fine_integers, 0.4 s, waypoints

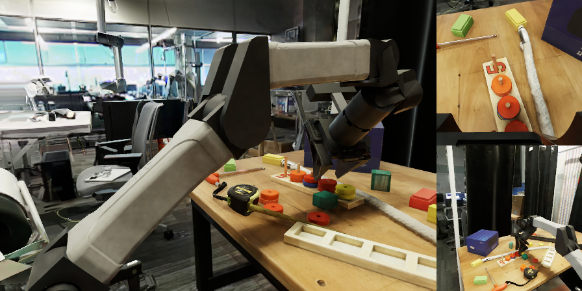R 512 20 49, 25 70 -67, 95 -33 1, 50. Camera 14 -326 234, 54 82 -20, 83 -55 -2
51167,2003,4935,-20379,-14570,-9179,4965

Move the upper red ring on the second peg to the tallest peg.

51471,1837,3536,-20355,-14440,-8977,4929
